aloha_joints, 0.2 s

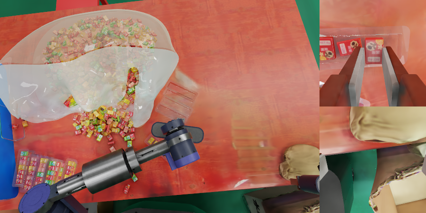R joints 117 -69 -68 -106 14 138 -4, 415 -468 107, 2 0 -100, 2 -100 0, 90. L joints 21 106 -24 -37 -53 82 -58, 550 -56 39, 9 -8 -99, -10 -99 7, 16. Camera 416 -41 853, 29 8 -95, 6 -100 -7
[0.371, 1.850, -0.411, -0.639, -0.919, 1.424, -1.018, 0.18, 2.050, -1.204, -1.191, -1.855, 0.244, 2.412, -0.074, 1.00]

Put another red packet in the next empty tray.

[0.374, 1.849, -0.412, -0.641, -0.918, 1.423, -1.022, 0.12, 2.044, -1.207, -1.192, -1.857, 0.244, 2.408, -0.073, 1.00]
